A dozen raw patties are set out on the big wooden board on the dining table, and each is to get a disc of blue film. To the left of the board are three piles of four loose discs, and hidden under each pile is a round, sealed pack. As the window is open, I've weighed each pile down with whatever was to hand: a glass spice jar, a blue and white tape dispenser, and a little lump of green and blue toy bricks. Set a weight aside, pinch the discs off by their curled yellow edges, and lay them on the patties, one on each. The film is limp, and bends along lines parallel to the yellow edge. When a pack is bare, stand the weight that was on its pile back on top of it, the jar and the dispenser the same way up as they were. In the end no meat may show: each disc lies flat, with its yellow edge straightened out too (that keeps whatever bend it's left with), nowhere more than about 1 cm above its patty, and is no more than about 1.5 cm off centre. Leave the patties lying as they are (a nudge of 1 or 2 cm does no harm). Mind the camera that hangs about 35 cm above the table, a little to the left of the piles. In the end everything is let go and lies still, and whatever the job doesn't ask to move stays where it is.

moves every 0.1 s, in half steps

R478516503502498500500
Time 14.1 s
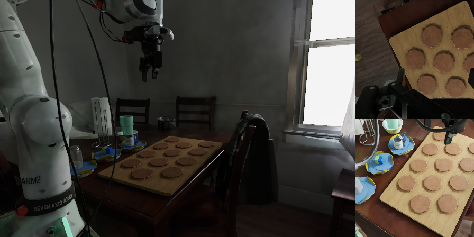C512 R472507467492598480441512580089e411439381

R454532507
R412560513506494498495
R377582518510492498495
R352594515514492496494
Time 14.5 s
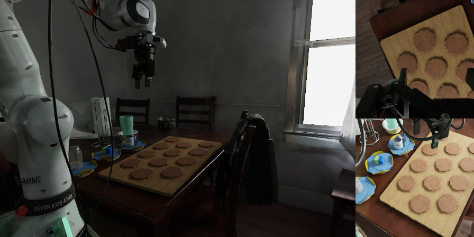C512 R461515471492598480437510577083e409439379

R344598509514494496500
R346598503516494495500
R350598503516496495500
R354598503516496495500
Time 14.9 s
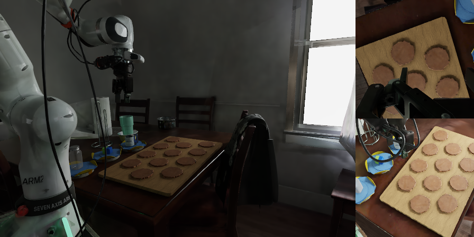C512 R438530474494599485433507574081e402440373

R356598505516496495500
R358598507516496495495
R358596509514496496495
R360596508514496496500
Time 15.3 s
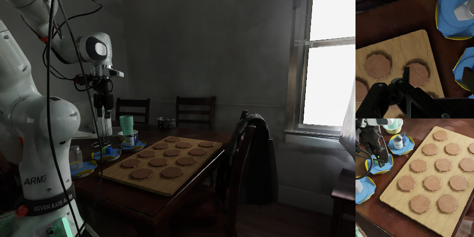C512 R416546476497600491429504570076e399441370

R360596512514494496500
R360596514514494496500
R358598517512494498500
R380584516510496500500
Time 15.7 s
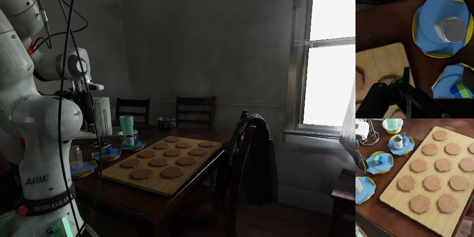C512 R396560478501600498425502567076e398441372

R402568515506498502500
R440542512
R470520509
R488506508
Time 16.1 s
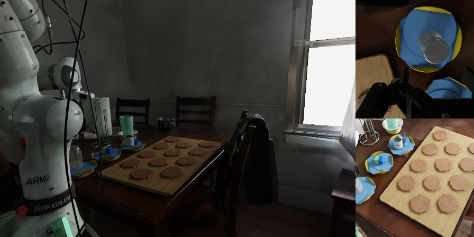C512 R386567479500600499424501565076e399441377

R494498508
R496496508
R496496508
R496496506
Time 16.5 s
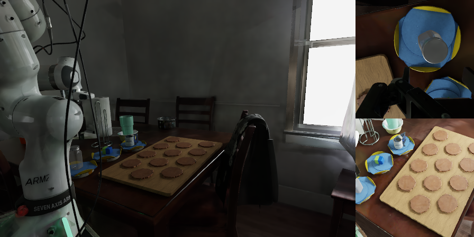C512 R386567479500600500425500566076e399441378

R498498504
hold
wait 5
R488508488
R475516479
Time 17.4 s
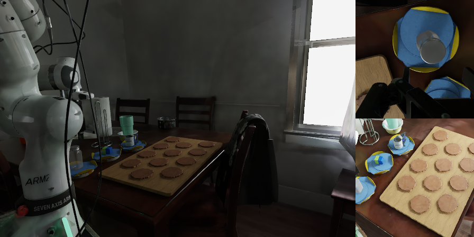C512 R385567480500600500425500566076e399441378

R475544477
R481572479
R491578482
R502572486
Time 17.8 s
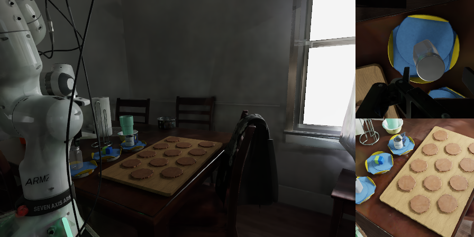C512 R381575477500600500425500566076e400441382

R506548492
R508528496
R508512498
R508504498
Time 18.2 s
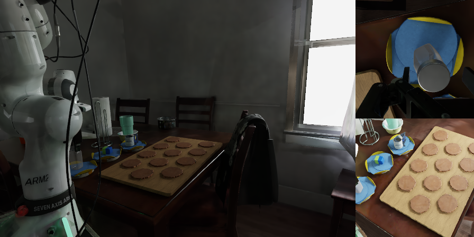C512 R381579477499600499425500566076e402441387

R508502498
R508500498
R508500496
R508500496
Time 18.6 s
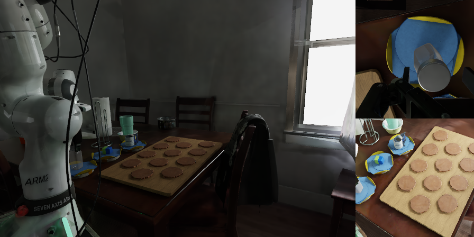C512 R381579477499600500425500566076e402441387

R508500496
R506500496
R506500498
R504498498
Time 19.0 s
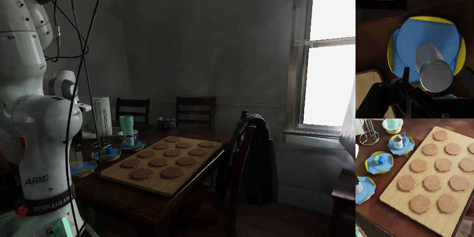C512 R382580477500600499425500566076e402441387

hold
hold
hold
hold
